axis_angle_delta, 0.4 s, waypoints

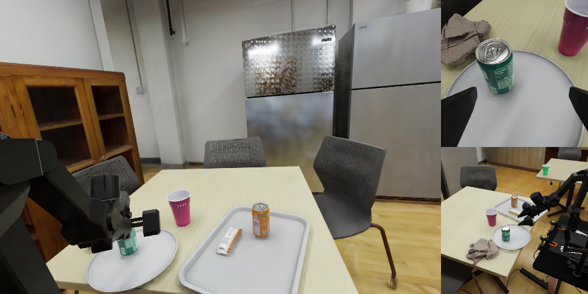R 315 184 139, 70 41 -58, 49 -87 -2, 86. Camera -96 -251 479, 92 32 -24, 30 -95 -10

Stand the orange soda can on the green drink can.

position: 6.2 -13.3 0.1; rotation: 0.00 -0.02 -1.00 22.5; gripper: 8.6
